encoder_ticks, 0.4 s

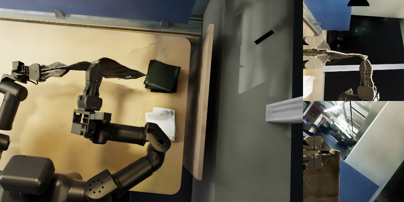R joints -56 -52 69 -143 -65 -43 -90, 489 -160 452, 100 -4 2, -1 -59 -81, 9. L joints -26 24 -18 -86 39 5 -62, 510 23 282, 19 -96 19, -98 -19 0, 9. Camera 249 -408 1435, 13 1 -99, 9 -100 0
1406,1458,2834,422,1308,1564,1029,9,1750,2326,1838,1067,2495,2102,1338,9

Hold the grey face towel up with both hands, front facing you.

1517,1522,2747,439,1318,1465,1027,0,1729,2494,1865,856,2535,2343,1398,0
